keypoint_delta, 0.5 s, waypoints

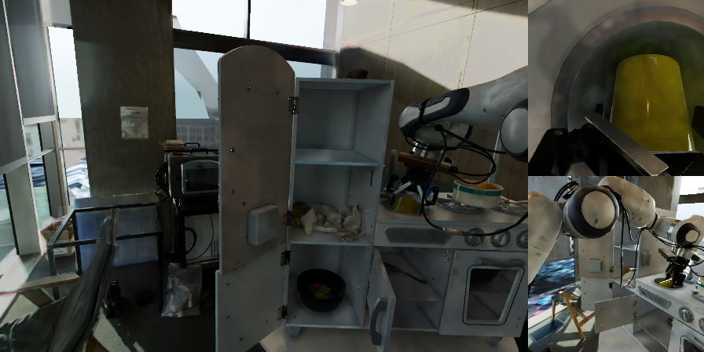R 470 306 873, -23 97 -7, -79 -15 59, 83. Camera 293, 1 23 97, 100 -3 0

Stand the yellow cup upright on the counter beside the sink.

R499506503509502503501503508
